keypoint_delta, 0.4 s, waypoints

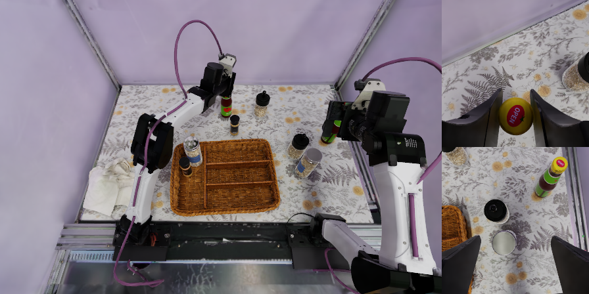R 350 551 390, 9 59 80, 99 0 -11, 85. L 20 685 702, 43 39 81, 88 0 -47, 32. Camera 855, -2 86 50, 100 2 0

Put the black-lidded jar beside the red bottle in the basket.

R488525536480535462490535476 L501462499513499493486499508
